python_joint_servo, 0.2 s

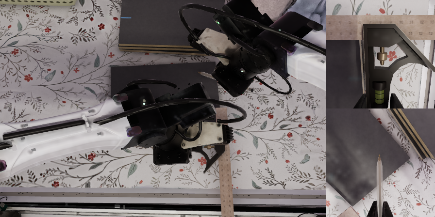R joints 42 109 85 -52 -6 -10, 302 -112 98, 11 26 -96, 79 -61 -7, 7. L joints -67 119 93 -47 5 22, 170 -29 68, 2 -30 -96, -100 -3 -2, 26. Camera -7 -1 875, 30 1 -95, 1 -100 -1
right.servo_j([0.726, 1.898, 1.486, -0.914, -0.109, -0.176])
right.gripper.move(0.007)
left.servo_j([-1.163, 2.085, 1.615, -0.821, 0.093, 0.377])
left.gripper.move(0.026)

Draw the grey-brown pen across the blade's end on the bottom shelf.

right.servo_j([0.656, 1.985, 1.673, -1.209, -0.236, -0.479])
right.gripper.move(0.000)
left.servo_j([-1.161, 2.152, 1.661, -0.830, 0.056, 0.362])
left.gripper.move(0.000)
